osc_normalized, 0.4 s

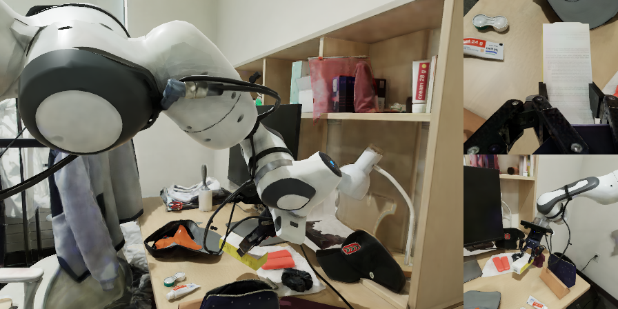R 668 79 114, -14 62 -77, 95 31 7, 45. Camera 234 -495 472, 54 83 -14, 84 -55 2

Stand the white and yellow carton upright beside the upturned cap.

[-0.016, 0.073, 0.022, 0.060, -0.002, 0.048, 0.17]
